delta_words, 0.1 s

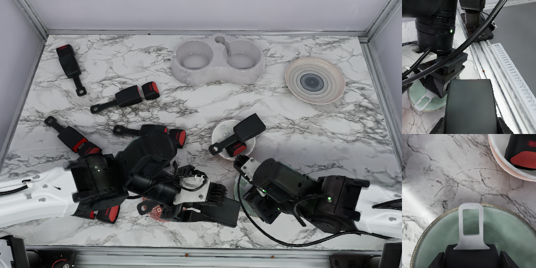R 120 653 164, -35 88 32, 71 3 70, 52. L 16 554 111, 82 52 -22, -26 0 -97, 49. Camera 720, -1 90 44, 100 1 0

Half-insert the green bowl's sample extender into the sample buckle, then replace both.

R right 15 down 15 near 3 tipnear 1 tipright 5 close 41 L right 1 near 1 tipaway 0 close 44
